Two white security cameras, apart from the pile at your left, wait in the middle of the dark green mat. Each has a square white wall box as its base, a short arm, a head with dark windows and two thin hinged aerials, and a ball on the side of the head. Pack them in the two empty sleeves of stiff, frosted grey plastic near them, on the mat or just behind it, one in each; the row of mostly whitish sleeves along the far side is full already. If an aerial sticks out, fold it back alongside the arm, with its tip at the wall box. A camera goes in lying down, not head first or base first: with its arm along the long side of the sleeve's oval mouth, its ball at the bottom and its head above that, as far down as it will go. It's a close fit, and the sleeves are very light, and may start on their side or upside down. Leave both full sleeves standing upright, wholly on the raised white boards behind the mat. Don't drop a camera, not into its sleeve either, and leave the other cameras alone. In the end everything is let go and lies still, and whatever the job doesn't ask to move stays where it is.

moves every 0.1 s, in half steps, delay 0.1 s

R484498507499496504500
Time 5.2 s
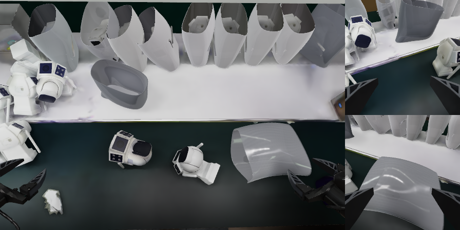C565 R597663279470558576592497538089e596594161 L393661281531558576592501462090e426646178

R472498513499492508500
R444496523496486516500
R424496529492484521500
R398496531483478521500
R379496530475474520500
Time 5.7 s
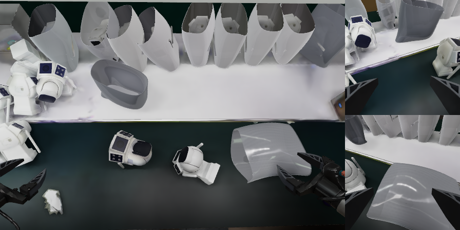C565 R585663283457557570588511546089e601595167 L393661281531558576592501462090e426646178

R368496524468472516460
R369500516467472508460
R376502505468470500460
R387504497468470494460
R410502493476476491463
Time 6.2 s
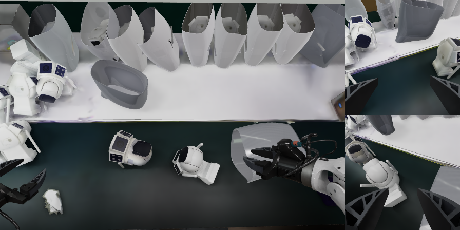C565 R555663287439569539575534557037e614594190 L393661281531558576592501462090e426646178

R430504492480480490479
R444506489485482490494
R452506492487484489500
R455506489487486489500
R455504489488484487500
